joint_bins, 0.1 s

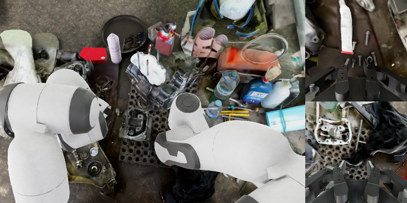R joints 16 -3 8 -162 1 158 60, 338 -103 207, -1 -1 -100, -99 -14 1, 48. L joints -3 39 -2 -143 -27 182 11, 410 254 25, 0 0 -100, -56 -83 0, 31. Camera 60 8 1182, 40 -1 -92, 2 -100 2

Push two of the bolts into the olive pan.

128 128 128 128 128 128 128 145 128 129 128 128 128 129 128 93
